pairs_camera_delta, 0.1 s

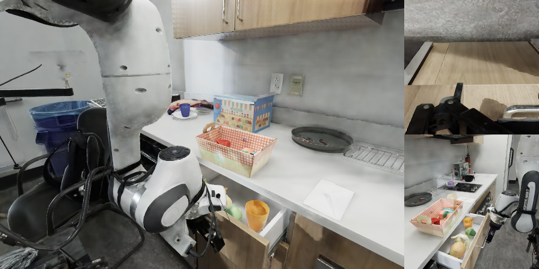R 11 325 603, 20 84 51, -69 -25 68, 88. Camera 587, -2 -93 -36

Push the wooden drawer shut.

position x=+36 y=-12 z=+33 rotation rx=+4.2 ry=+1.6 rz=-4.3
